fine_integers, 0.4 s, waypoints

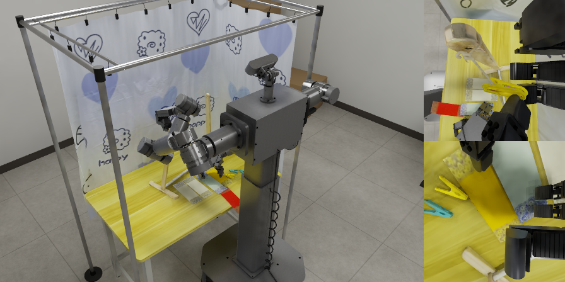R 400 -39 49, -7 -25 -97, -90 -41 17, 85, tips -59 -46 148, -84 -142 146, -60 -161 144, -6 -90 62. L 489 157 403, -30 -16 -94, 81 49 -34, 0, tips -58 103 101, -54 108 108, -26 118 110, -11 105 32. Camera -910 1076 1458, 63 -53 -56, -65 -76 0
40048,-3870,4931,24470,-15399,1120,8456,-5947,-4575,14764,-8432,-14194,14596,-6023,-16135,14361,-597,-8958,6164,48884,15662,40293,-14424,-25453,4328,0,-5776,10326,10082,-5446,10766,10761,-2612,11759,10988,-1123,10495,3197

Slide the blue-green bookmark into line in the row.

39893,-3867,4744,24253,-15938,619,8692,-5902,-4628,14734,-8382,-14115,14581,-5992,-16082,14354,-608,-8938,6086,48892,15682,40316,-14423,-25456,4328,0,-5773,10340,10063,-5471,10851,10833,-2612,11759,10988,-1115,10494,3221
